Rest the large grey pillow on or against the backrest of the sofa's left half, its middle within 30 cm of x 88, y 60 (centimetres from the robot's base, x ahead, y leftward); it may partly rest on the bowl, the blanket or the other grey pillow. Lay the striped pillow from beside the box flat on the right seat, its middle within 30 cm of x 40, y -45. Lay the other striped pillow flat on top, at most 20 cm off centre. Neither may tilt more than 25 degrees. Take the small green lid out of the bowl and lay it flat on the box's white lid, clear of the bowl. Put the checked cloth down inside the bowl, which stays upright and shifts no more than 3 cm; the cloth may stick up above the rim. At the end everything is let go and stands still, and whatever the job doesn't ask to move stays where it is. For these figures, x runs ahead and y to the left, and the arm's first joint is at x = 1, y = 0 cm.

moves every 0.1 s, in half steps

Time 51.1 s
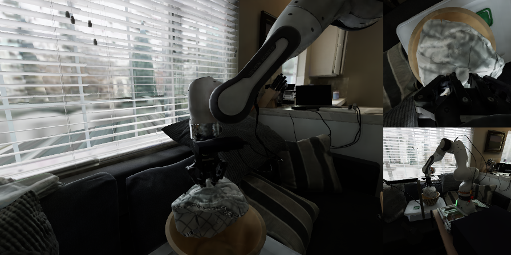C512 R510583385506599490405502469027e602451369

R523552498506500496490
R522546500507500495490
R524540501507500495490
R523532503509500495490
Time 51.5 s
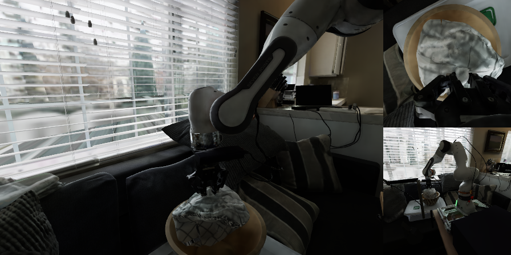C512 R511590384506599490405502468027e600454370

R522526504509500495490
R522524504509502495490
R522524504509502495490
R522524504509502495490
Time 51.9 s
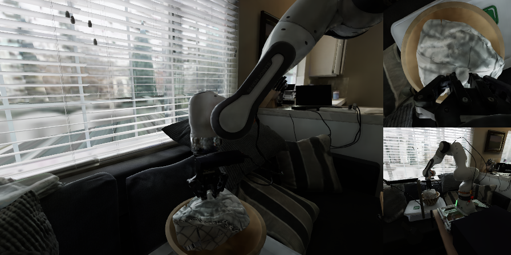C512 R511593384506599490405502468027e599455370

R521520503509502495490
R521514503509502495490
R520510505509502495490
R520506505509504495490
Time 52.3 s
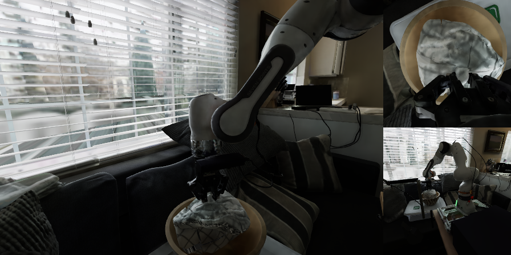C512 R511594384506599490406503467027e598456371

R520506505506504496490
R520506505506504496490
R519504503506502496490
R515502501505502498490
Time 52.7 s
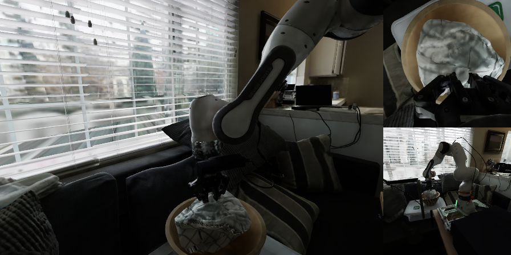C512 R512595385507599492405504468027e598456370

R512498499
R509496500
R508494502
R506492501
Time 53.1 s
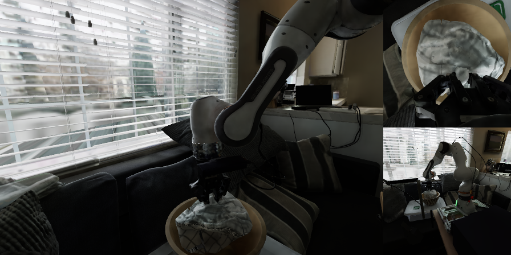C512 R513596385507600493405505469027e598456370

R504492500
R503494499
R503496499
hold
